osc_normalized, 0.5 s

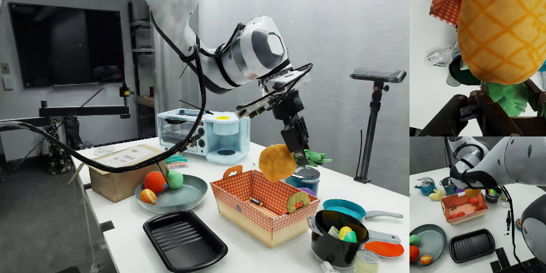R 681 -33 221, 17 -33 -93, 91 41 2, 48. Camera 104 -407 457, 57 78 -26, 80 -60 -3

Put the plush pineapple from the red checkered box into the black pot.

[-0.002, -0.010, -0.002, -0.001, 0.005, -0.009, 0.81]
